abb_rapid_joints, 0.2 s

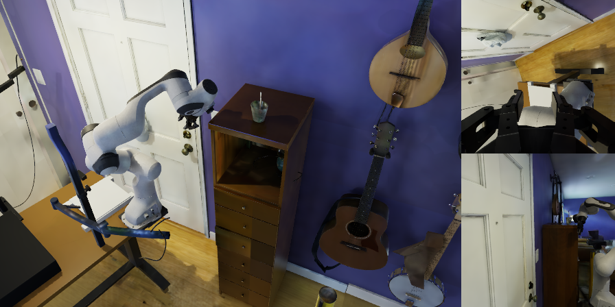R joints 7 -50 -39 -117 8 64 -52, 146 192 -52, -61 4 -80, 79 -11 -61, 38. Camera 1179 -681 856, -50 59 -64, 77 64 -1
MoveAbsJ [6.9,-50.3,-38.7,-116.8,7.9,63.7,-52.4], vmax, fine, tool0;
g_MoveTo 37.6;

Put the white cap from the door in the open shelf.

MoveAbsJ [6.6,-49.3,-36.7,-119.2,10.8,65.4,-49.4], vmax, fine, tool0;
g_MoveTo 38.5;
